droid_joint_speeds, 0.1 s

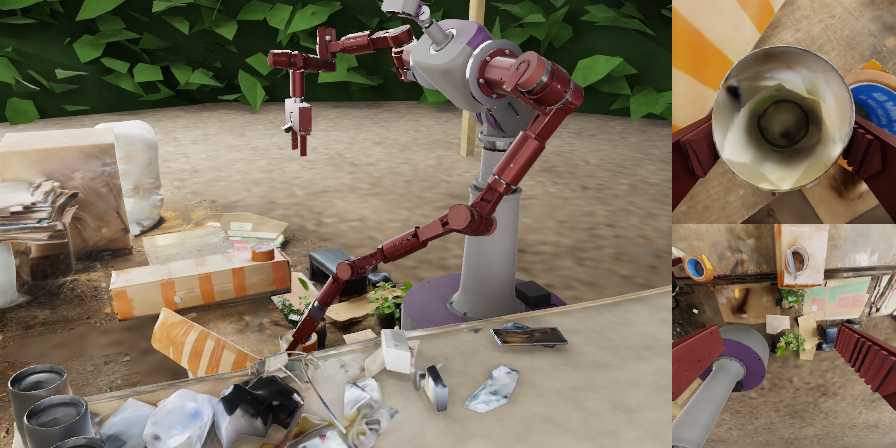R joints 21 25 29 -117 84 100 49, 378 -411 535, -1 0 -100, 0 -100 0, 92. L joints 14 100 -27 -30 -12 26 -25, 548 60 70, 44 -28 -85, -54 -84 0, 66. Camera 997 1680 1058, -32 -88 -34, -94 34 0

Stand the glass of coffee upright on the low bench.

[0.00, 0.00, 0.00, 0.00, 0.00, 0.00, 0.00, 0.00, 0.03, 0.00, 0.02, -0.02, 0.11, -0.01, -0.06, 0.35]
